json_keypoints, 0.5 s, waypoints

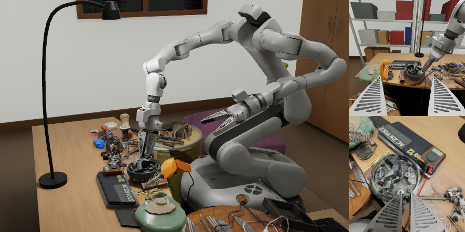R 590 119 85, 25 24 -94, 67 -74 -1, 17. L 337 250 232, 93 -2 -37, -1 -100 2, 119. Camera 1014 1693 864, -32 -88 -34, -94 34 0
{"right": {"points": [560.2, 90.2, 198.0, 577.8, 132.3, 85.5, 602.7, 105.0, 85.3]}, "left": {"points": [226.0, 252.4, 276.9, 336.7, 180.9, 233.7, 337.8, 320.1, 230.3]}}

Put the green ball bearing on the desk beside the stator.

{"right": {"points": [577.3, 62.2, 186.2, 593.7, 104.0, 73.5, 619.2, 79.9, 73.8]}}
